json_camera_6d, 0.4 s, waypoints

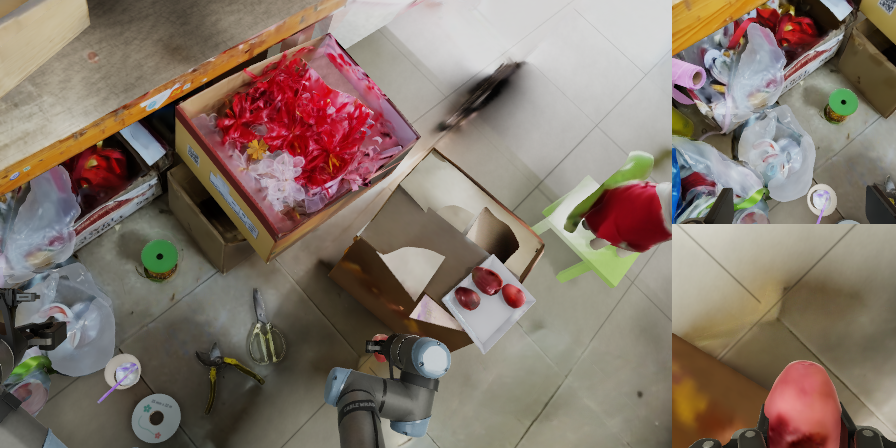R 116 311 1328, -25 14 96, -97 -11 -23, 44. L -502 159 829, -27 -10 96, 96 0 27, 87. Camera 1525, 25 -39 -89
{"right": {"position": [0.116, 0.311, 1.328], "rotation": [-0.069, 0.984, -0.163, -0.967, -0.106, -0.233], "gripper": 0.044}, "left": {"position": [-0.502, 0.159, 0.829], "rotation": [0.027, -0.995, -0.100, 0.962, -0.002, 0.272], "gripper": 0.087}}

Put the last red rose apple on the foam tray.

{"right": {"position": [0.233, 0.324, 1.205], "rotation": [0.479, 0.877, 0.047, -0.785, 0.452, -0.423], "gripper": 0.004}, "left": {"position": [-0.502, 0.159, 0.829], "rotation": [0.027, -0.995, -0.100, 0.962, -0.002, 0.272], "gripper": 0.087}}
